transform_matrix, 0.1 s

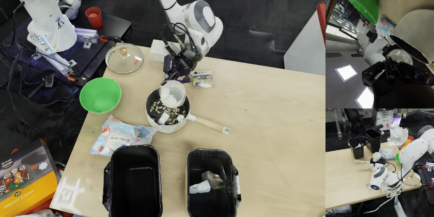R 559 -79 152, -19 -98 0, 78 -15 -60, 8. Camera 728 -449 765, -20 41 -89, 90 43 0
matrix: -0.593 0.783 -0.186 0.559 0.116 -0.145 -0.983 -0.079 -0.797 -0.604 -0.005 0.152; gripper: 0.008

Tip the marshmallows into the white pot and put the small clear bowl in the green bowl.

matrix: -0.598 0.780 -0.188 0.557 0.122 -0.143 -0.982 -0.079 -0.793 -0.610 -0.010 0.151; gripper: 0.000
